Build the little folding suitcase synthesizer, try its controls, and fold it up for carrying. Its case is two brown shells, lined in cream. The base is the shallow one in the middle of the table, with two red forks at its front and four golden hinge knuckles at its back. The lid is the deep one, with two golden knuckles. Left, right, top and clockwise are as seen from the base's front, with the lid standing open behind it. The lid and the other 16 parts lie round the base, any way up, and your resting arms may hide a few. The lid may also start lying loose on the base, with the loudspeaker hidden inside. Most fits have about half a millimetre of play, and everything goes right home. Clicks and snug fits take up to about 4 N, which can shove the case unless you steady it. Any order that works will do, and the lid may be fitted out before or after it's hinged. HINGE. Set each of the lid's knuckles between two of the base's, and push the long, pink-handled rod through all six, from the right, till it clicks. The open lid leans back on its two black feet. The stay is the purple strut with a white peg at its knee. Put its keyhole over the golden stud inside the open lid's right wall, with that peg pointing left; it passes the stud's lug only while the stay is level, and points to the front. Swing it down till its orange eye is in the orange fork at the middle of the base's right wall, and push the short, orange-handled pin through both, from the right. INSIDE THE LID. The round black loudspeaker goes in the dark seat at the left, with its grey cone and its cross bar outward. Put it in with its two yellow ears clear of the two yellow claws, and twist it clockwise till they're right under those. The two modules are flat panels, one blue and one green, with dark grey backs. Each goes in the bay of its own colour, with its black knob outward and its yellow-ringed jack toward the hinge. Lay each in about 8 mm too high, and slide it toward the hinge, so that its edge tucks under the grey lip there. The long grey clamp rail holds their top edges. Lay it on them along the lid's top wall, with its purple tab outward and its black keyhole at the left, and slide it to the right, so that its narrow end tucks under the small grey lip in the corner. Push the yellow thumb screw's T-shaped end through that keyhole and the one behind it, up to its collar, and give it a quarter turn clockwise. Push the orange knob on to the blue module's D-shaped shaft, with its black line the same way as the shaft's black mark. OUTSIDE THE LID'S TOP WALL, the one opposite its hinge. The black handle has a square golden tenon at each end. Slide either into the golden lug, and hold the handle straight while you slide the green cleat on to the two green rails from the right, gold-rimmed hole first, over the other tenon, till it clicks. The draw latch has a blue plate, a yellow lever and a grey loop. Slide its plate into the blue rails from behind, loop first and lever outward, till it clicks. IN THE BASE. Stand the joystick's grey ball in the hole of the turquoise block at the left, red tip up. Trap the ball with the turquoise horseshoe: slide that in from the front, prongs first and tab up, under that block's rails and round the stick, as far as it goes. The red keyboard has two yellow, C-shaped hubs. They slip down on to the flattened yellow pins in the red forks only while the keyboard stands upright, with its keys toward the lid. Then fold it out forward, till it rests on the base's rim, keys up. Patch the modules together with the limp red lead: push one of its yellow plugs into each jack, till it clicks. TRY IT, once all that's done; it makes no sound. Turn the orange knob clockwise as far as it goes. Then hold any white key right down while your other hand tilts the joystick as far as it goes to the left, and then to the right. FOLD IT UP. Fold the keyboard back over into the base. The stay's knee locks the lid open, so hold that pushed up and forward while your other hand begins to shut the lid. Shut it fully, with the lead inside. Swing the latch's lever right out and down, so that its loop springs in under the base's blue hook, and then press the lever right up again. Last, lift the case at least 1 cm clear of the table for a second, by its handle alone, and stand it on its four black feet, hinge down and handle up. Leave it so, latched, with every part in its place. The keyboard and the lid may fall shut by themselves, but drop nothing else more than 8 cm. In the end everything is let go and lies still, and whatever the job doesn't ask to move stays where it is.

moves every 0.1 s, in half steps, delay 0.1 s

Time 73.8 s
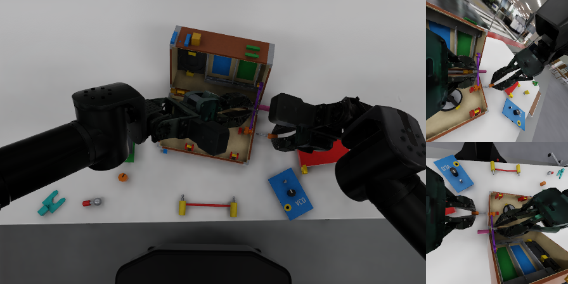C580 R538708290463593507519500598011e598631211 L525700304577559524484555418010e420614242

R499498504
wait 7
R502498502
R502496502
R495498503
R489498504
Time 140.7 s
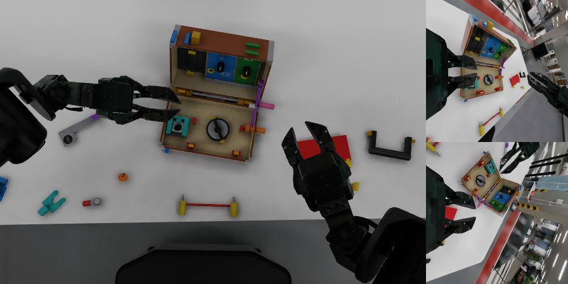C580 R547674288489559580590472533026e606638178 L485693303576565507487524404011e398617229

R558472473489510514500 L518498491507516514500
R558476465486510518500 L514504489507518518500
R556474472489510514500e507490465 L516500489505518515500
R557476470487510514500e508488469 L516500491505518515500
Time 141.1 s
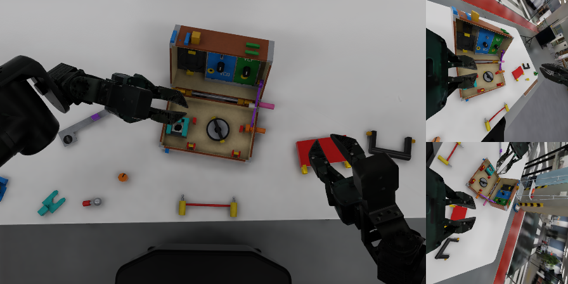C580 R558669280486566574595488529026e610634169 L489693301568574500471527408011e402614233

R558472467486510518500 L514502491507518518500
R560476475489512514500 L516500491507516514500
R537488489495508505500 L518500489509520516509
R516498499e515480495 L517504487508524522509
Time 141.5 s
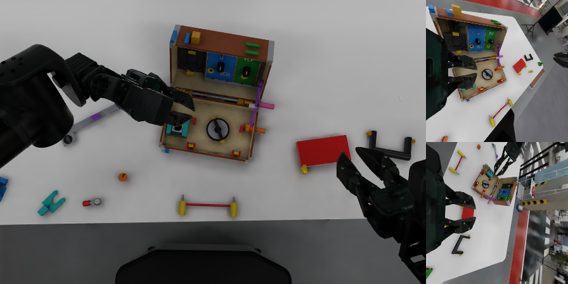C580 R566665274483570569597500524026e611632165 L491693299559580497458528414012e405611236

Re515480497 L527500485510528522506
R500504498 L525500489509526524500
L521502486509526524500
L523500486512528523500
